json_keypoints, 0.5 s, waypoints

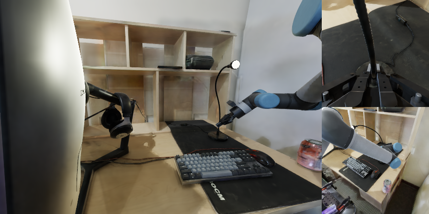R 739 -121 105, 36 60 -71, 86 -52 0, 7. Camera 135 385 339, 97 -17 -16, -17 -99 0
{"arm": {"points": [695.3, -193.9, 189.8, 727.2, -114.4, 104.6, 750.3, -128.3, 104.5]}}

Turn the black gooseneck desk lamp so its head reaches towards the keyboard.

{"arm": {"points": [710.7, -203.1, 188.3, 730.2, -120.2, 103.2, 749.4, -127.2, 103.2]}}
